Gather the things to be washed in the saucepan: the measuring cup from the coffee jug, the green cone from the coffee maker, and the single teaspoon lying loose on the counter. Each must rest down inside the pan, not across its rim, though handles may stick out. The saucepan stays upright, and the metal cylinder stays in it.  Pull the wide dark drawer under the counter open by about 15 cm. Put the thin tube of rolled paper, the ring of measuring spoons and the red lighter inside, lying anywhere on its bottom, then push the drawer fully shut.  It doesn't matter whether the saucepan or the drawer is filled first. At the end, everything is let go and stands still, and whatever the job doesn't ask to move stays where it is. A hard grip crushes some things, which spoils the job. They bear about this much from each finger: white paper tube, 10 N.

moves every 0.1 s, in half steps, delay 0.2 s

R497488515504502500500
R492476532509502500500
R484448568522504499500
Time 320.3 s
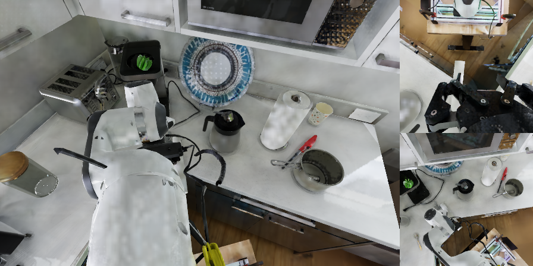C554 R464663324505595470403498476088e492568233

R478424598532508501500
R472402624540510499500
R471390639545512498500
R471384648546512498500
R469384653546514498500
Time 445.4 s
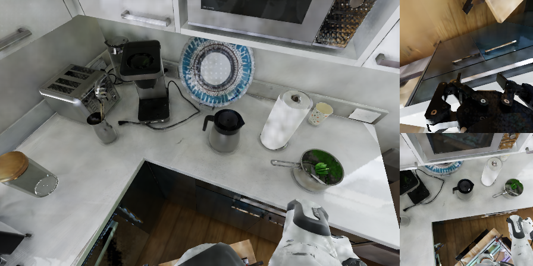C554 R596708280512593535422486561088e510569232

hold
hold
hold
hold
hold
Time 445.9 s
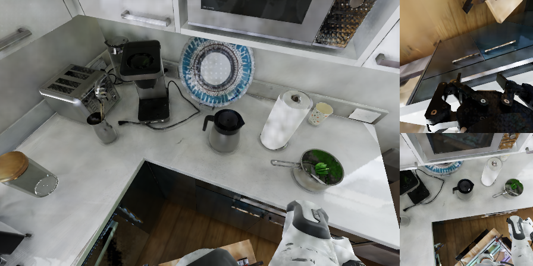C554 R596707280512592536422487561088e509569231

hold
hold
hold
hold
hold
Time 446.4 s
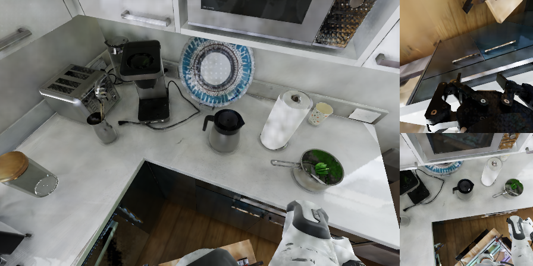C554 R596707280512592536422487561088e509569231

hold
hold
hold
hold
hold
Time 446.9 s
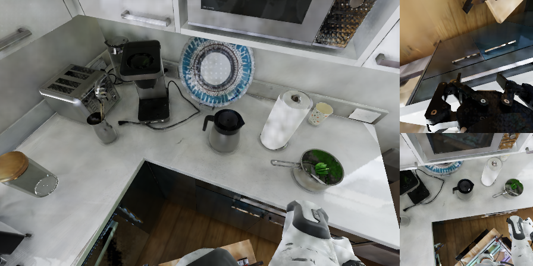C554 R596708279512593536422487561088e509569231

hold
hold
R504500503
done
